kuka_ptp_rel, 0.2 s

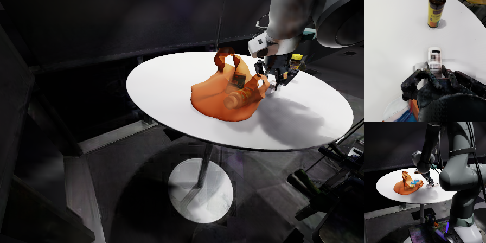R joints 1 21 0 -129 -47 143 -55, 543 -60 23, 7 -46 -88, -99 -14 -1, 43. Camera 289 524 253, 64 -44 -62, -54 -84 4

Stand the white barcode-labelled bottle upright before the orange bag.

PTP_REL {A1 -0.53, A2 -3.71, A3 0.52, A4 -1.60, A5 1.18, A6 -1.51, A7 -2.57}
GRIP(3.2)
